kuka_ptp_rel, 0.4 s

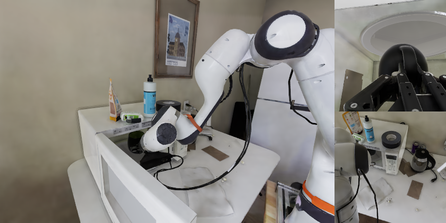R joints 2 28 14 -117 -111 142 133, 683 111 152, 73 -34 -60, 40 91 -2, 19. Camera 193 550 544, 57 -77 -28, -79 -61 4

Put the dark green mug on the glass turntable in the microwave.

PTP_REL {A1 -0.25, A2 2.61, A3 -0.26, A4 2.97, A5 -0.74, A6 0.48, A7 -0.38}
GRIP(0.1)
